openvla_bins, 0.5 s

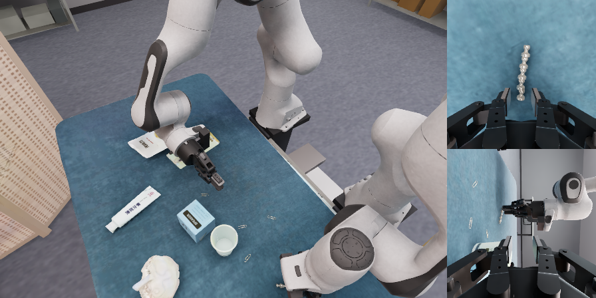R -17 99 749, 66 67 -35, 7 -51 -86, 29. L 215 366 682, 0 61 79, -9 -79 61, 29. Camera 795, 0 -61 -79

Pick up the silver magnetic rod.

128 128 128 128 128 128 88 129 132 133 128 128 128 88
